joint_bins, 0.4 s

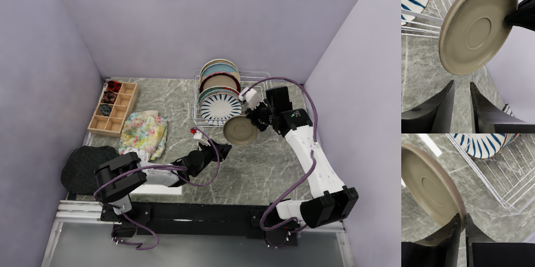R joints 16 80 81 -53 -12 -34, 328 -193 254, 54 37 -76, 75 -63 22, 9. L joints -63 100 40 55 -23 -48, 254 -96 176, 77 -64 -6, -40 -55 73, 22. Camera -126 11 985, 47 0 -88, 3 -100 2

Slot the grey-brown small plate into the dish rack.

145 130 136 143 159 114 0 142 74 107 83 132 132 106
